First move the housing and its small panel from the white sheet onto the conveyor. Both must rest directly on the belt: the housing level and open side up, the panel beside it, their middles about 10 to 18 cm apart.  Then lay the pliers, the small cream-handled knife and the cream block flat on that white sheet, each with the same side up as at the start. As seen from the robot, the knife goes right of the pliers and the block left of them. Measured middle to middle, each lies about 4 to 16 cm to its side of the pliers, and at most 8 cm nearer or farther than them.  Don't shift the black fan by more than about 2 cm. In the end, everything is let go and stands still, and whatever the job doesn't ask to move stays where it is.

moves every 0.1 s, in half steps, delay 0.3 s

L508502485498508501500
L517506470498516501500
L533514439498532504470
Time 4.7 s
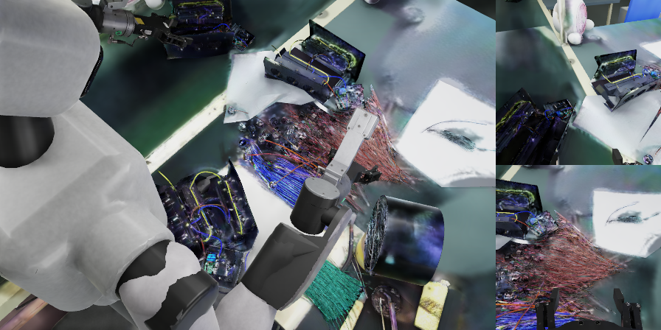C560 R558703371545560566583498445070e485693267 L460699460571557541552497415070e374691367

L545520413495544507470
L551524398494552508479
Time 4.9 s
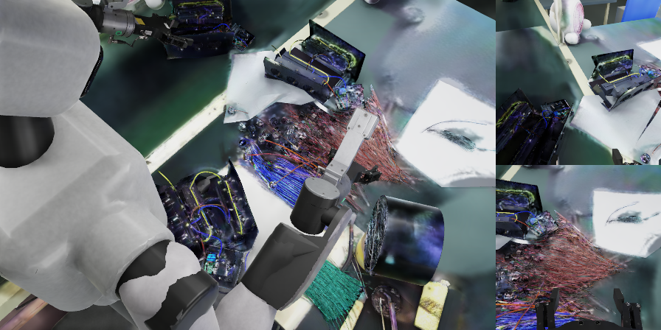C560 R558703371545560566583498445070e485693267 L461699458572557539549497413070e373691368

L554526393494556508495
L554524390495556507500
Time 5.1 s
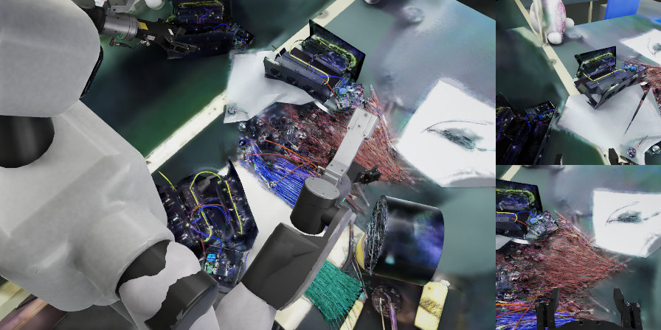C560 R558703371545560566583498445070e485693267 L465700451576558529538496408053e370689370

L553520389495556507500
L550520388494556505500
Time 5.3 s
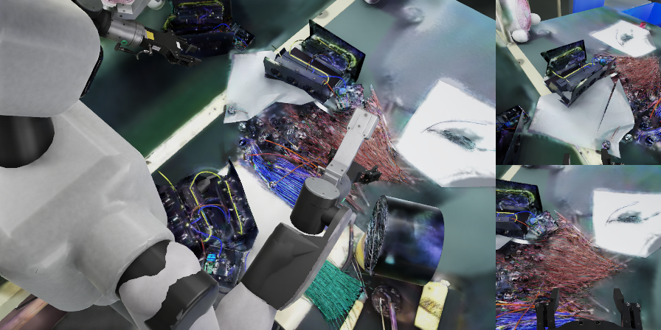C560 R558703371545560566583498445070e485693267 L470702440579561512520494402040e367687374

L549518390495558504500
L547520388495558504500e521470576
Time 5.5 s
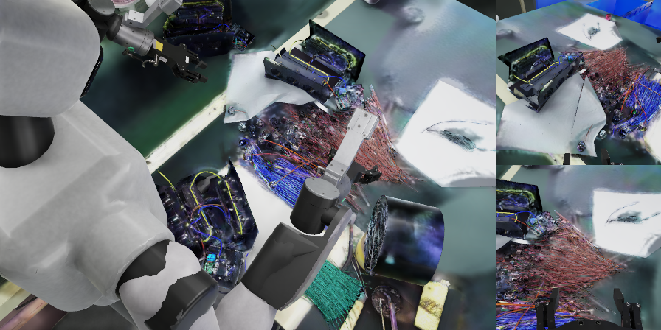C560 R558703371545560566583498445070e485693267 L476705429578562495500492400040e366685379

L545518388495556504500e534468578
L539520390498556507500
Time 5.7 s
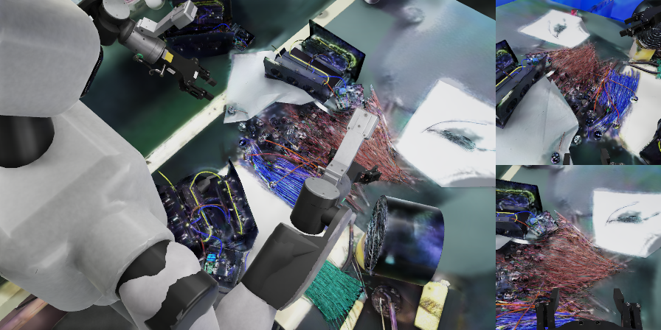C560 R558703371545560566583498445070e485693267 L481707417574563478480490403040e367683385

L539516387497558505500
L537510391497558503500
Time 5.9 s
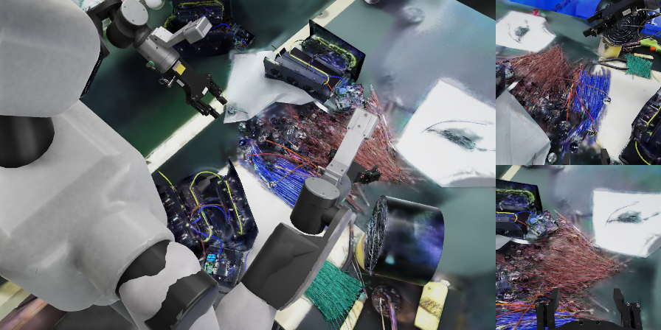C560 R558703371545560566583498445070e485693267 L485708405568563462460487409040e370680391

L531508394497558503500e589478554
L524506407497556505500e586452569
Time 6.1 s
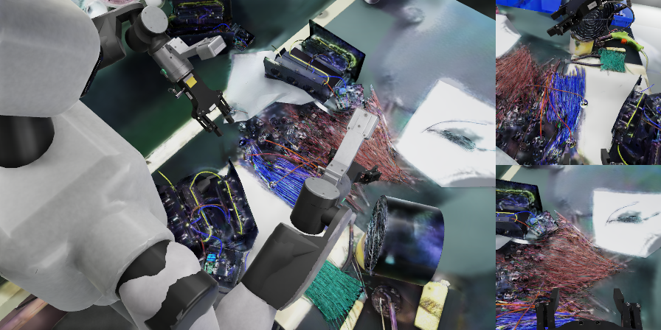C560 R558703371545560566583498445070e485693267 L489711393557564448443485419040e376679397

L516508422499552506500
L510506450501538504500
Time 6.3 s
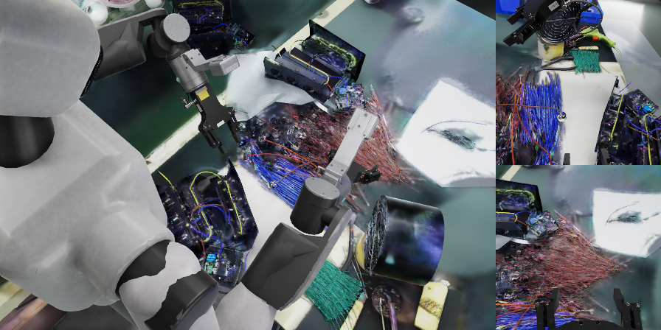C560 R558703371545560566583498445070e485693267 L492712381545563436428483433040e384678402

L506504466501526504500e552456535
L502502490503512503500
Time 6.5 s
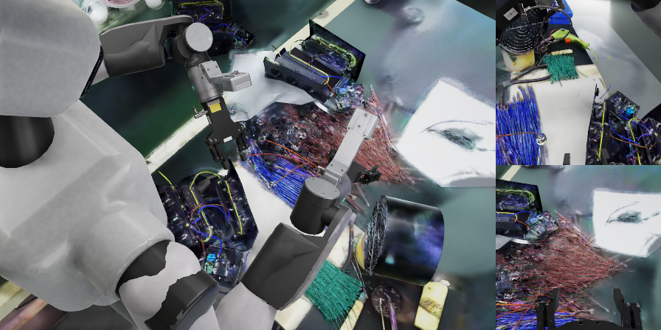C560 R558703371545560566583498445070e485693267 L494712372531562428417481448040e392674408

hold
hold
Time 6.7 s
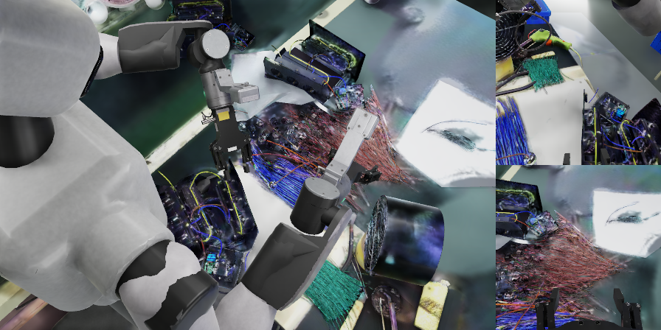C560 R558703371545560566583498445070e485693267 L495712366521562424411479459040e399670412

hold
hold
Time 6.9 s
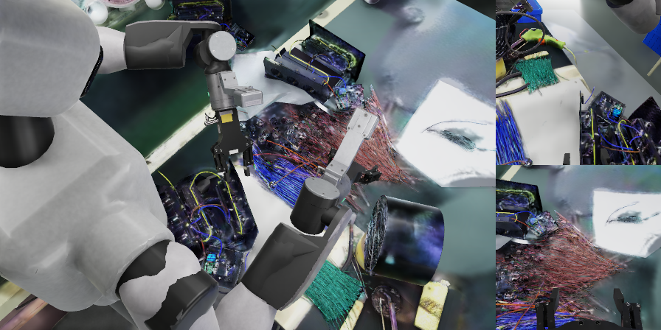C560 R558703371545560566583498445070e485693267 L495712365518563424410479462040e401667414

L504508492
L506514482500502500500
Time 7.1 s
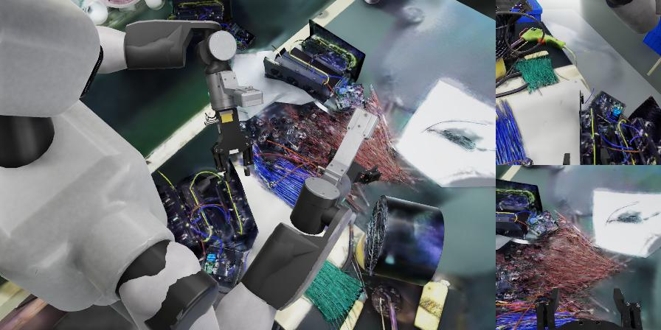C560 R558703371545560566583498445070e485693267 L495712366517563424410479462040e401667414

L509524467500504500500
L511532457500506500500e527492504
L508532460e523484509
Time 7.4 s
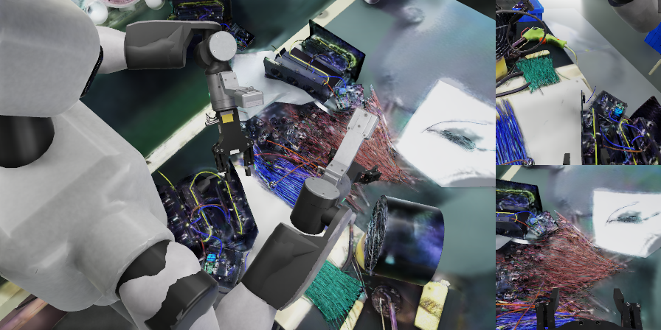C560 R558703371545560566583498445070e485693267 L496713365518563424410479462040e402667413

L502532477
L501522486
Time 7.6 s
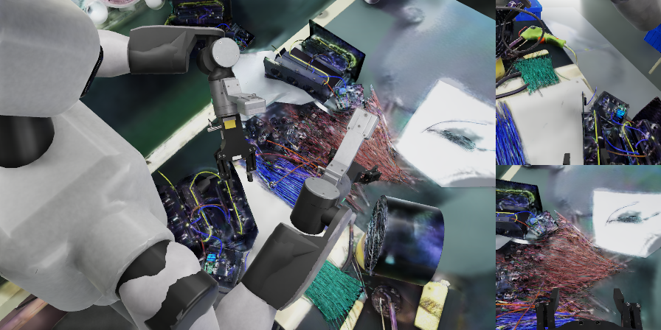C560 R558703371545560566583498445070e485693267 L497716362517563424409480463040e404667413

L500514487
L498508491498502501460e505486509
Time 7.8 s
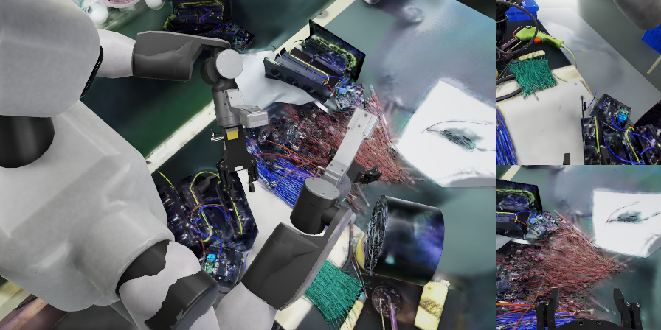C560 R558703371545560566583498445070e485693267 L498719358516563424409479464040e406666414

L496504495498502501460e506486511
L498502504503500500473
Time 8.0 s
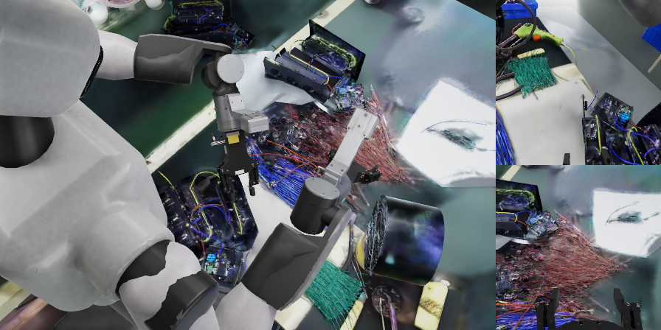C560 R558703371545560566583498445070e485693267 L498721357516563424409480464040e406666413

L500500503500500500493
hold
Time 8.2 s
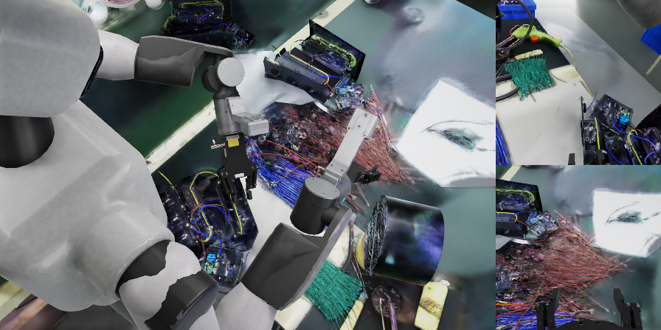C560 R558703371545560566583498445070e485693267 L498721356515562423409479465017e407666414

hold
hold
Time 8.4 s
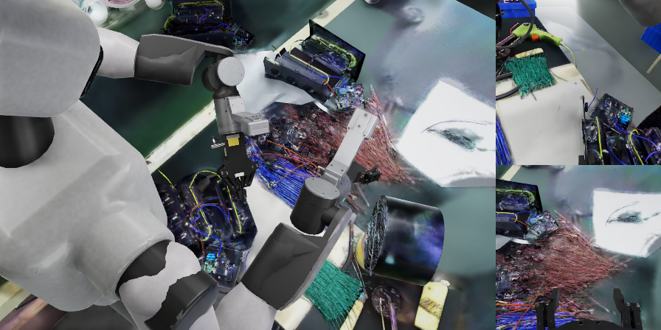C560 R558703371545560566583498445070e485693267 L498721356515563424409479464003e407665414

L500490500
L500482500
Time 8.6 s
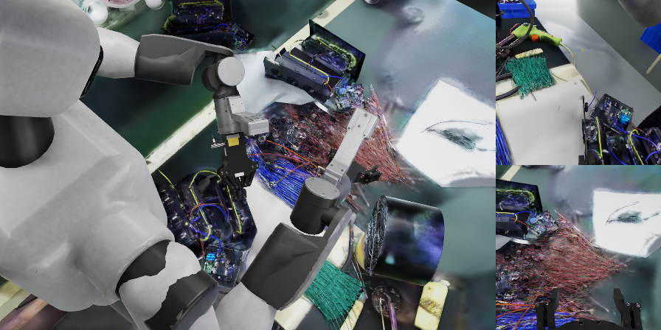C560 R558703371545560566583498445070e485693267 L498721356515563424409479465003e407665414

L504460505
L508442509e503460526
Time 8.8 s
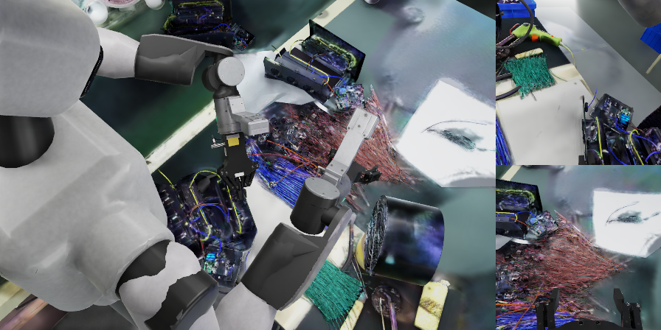C560 R558703371545560566583498445070e485693267 L498721357515563424409479465003e407665414

L511442514e506454529
L510458518
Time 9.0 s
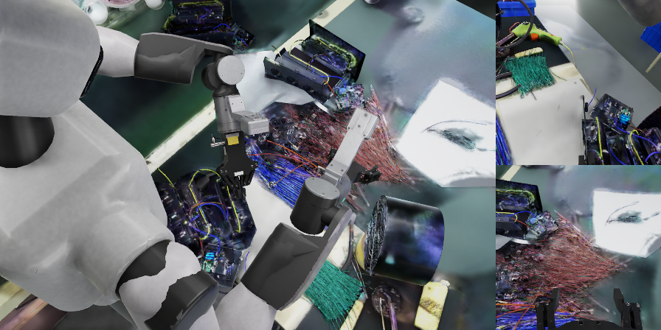C560 R558703371545560566583498445070e485693267 L497720357514563424409478465003e407664415

L505476506
L502488499
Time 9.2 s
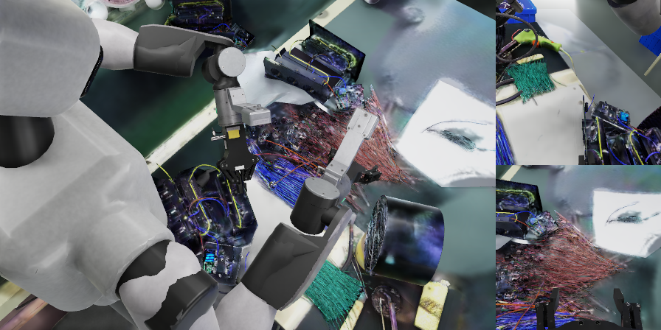C560 R558703371545560566583498445070e485693267 L498714358515563423409478465003e408661417

L502492496
L502492496
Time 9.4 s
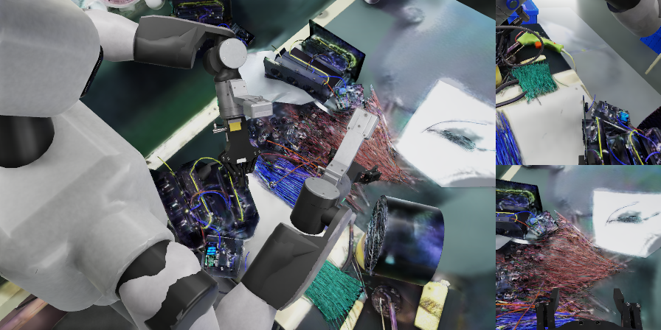C560 R558703371545560566583498445070e485693267 L499712360515563424409479465003e408658419

L500492497
L502492496
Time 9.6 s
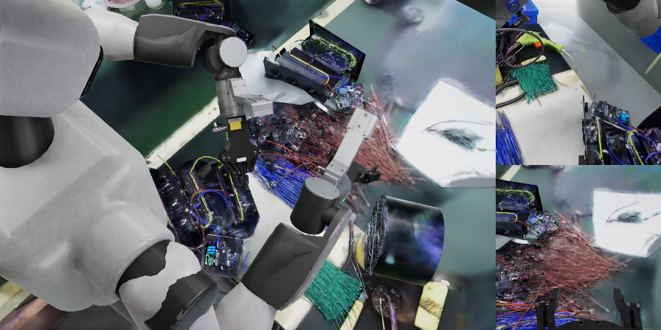C560 R558703371545560566583498445070e485693267 L499711360515564424409479465003e408657419

L502494499
hold
hold
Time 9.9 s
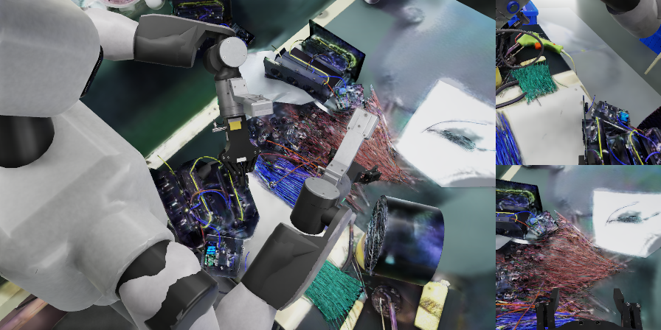C560 R558703371545560566583498445070e485693267 L499711360515563424409479465003e408657419

hold
hold
